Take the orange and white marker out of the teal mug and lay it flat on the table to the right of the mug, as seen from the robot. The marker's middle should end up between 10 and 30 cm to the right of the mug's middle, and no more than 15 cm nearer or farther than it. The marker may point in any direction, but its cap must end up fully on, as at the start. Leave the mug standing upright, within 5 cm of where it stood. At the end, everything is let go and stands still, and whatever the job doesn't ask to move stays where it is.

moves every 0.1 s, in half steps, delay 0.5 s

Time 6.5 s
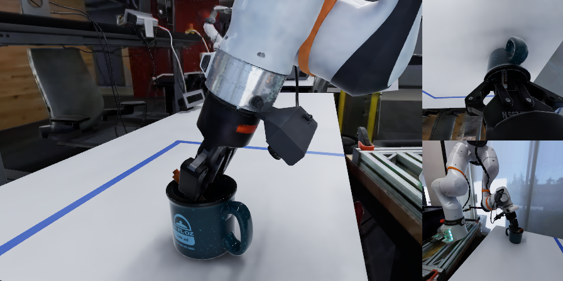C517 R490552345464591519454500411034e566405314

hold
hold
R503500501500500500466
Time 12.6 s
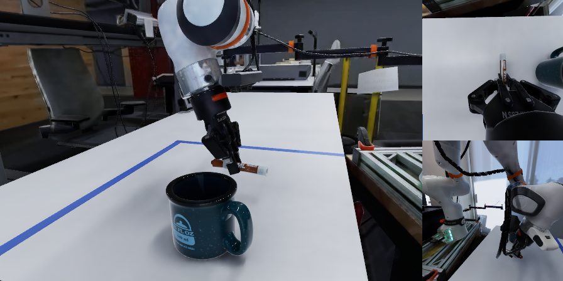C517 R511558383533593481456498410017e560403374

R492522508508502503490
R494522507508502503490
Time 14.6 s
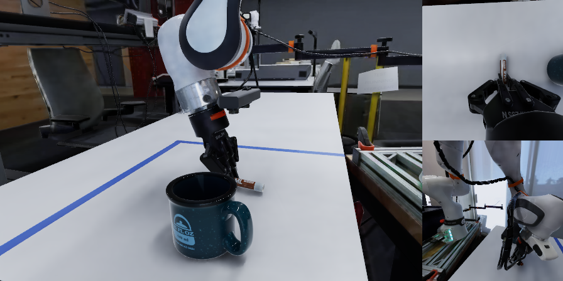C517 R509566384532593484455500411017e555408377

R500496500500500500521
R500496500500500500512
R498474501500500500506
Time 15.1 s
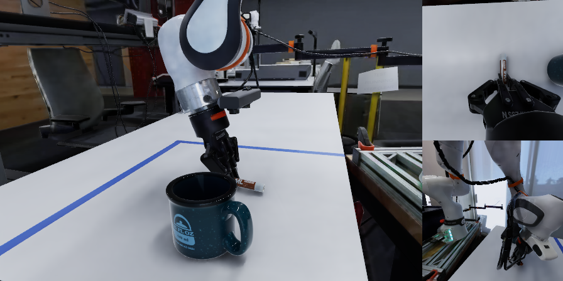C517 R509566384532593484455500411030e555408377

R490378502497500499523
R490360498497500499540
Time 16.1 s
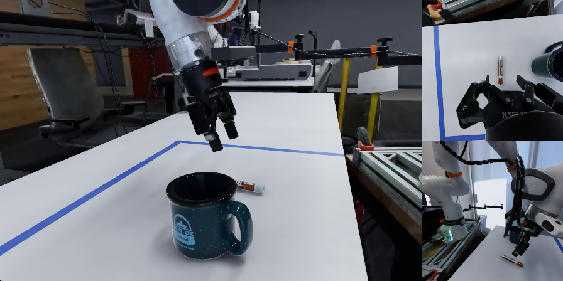C517 R506543387532594488454504411087e567397368

R499494494
R497496497
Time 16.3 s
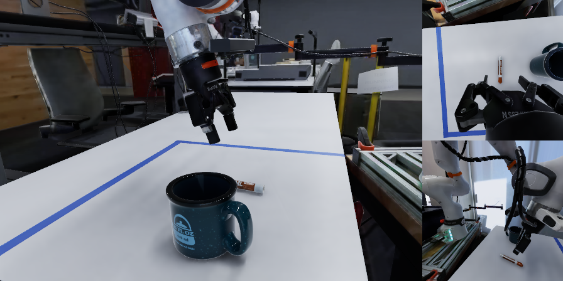C517 R506542387532594488454504411087e568397367

R496496500
R494496501
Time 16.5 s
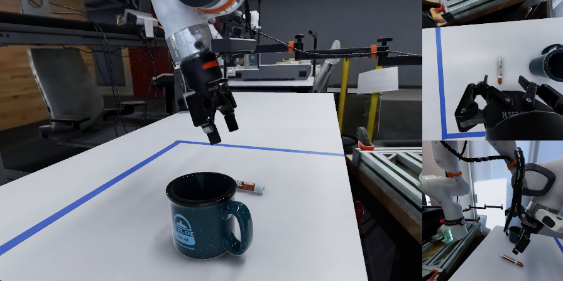C517 R507542386532594485454501411087e569397368

R496496502
hold
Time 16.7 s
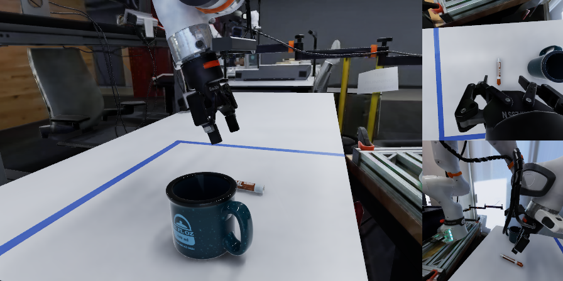C517 R507542386532593484454500411087e569397368

hold
hold
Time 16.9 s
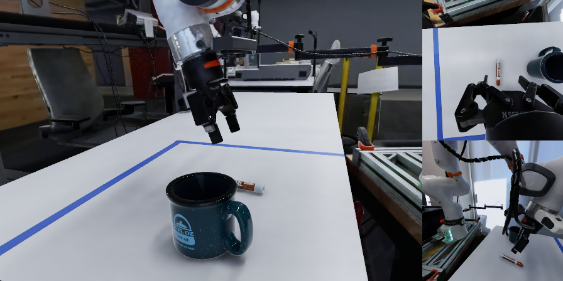C517 R507541385532593483454499411087e569397368

hold
hold
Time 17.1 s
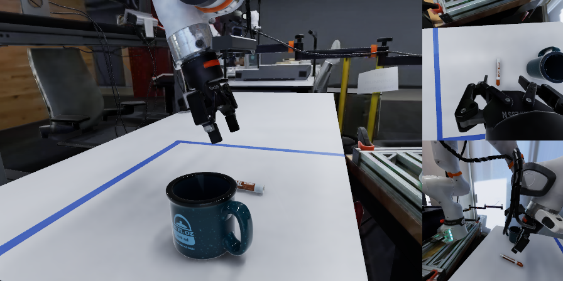C517 R507541385532593483454499411087e569397368

hold
hold
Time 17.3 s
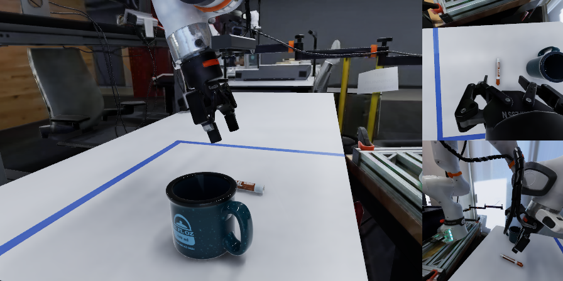C517 R507541385532593483454499411087e569397368

hold
hold
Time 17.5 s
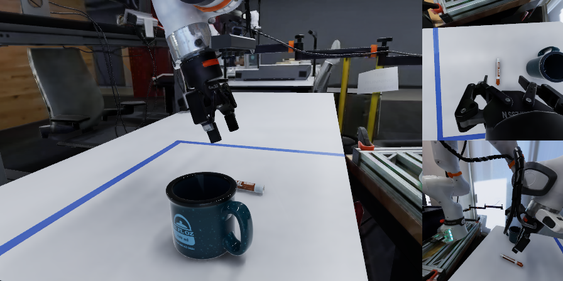C517 R507541385532593483454499411087e569397368

hold
hold
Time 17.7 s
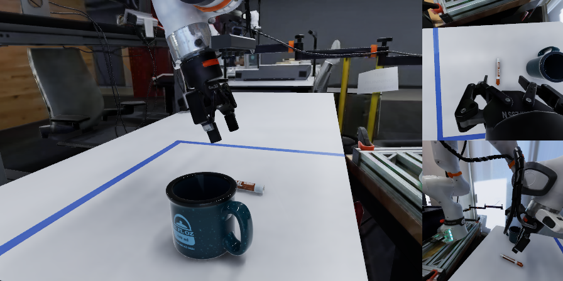C517 R507541385532593483454499411087e569397368

hold
hold
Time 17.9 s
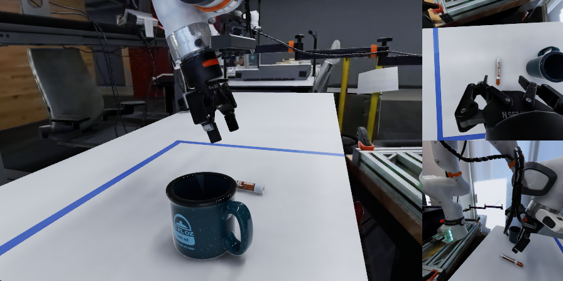C517 R507541385532593483454499411087e569397368

hold
hold
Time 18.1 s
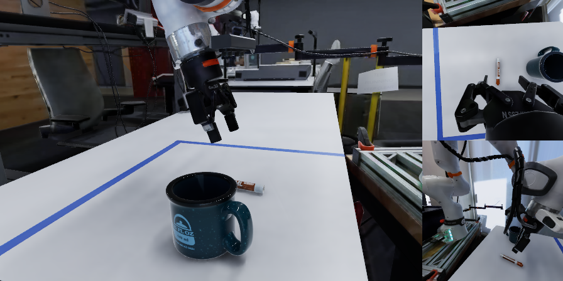C517 R507541385532593483454499411087e569397368

done
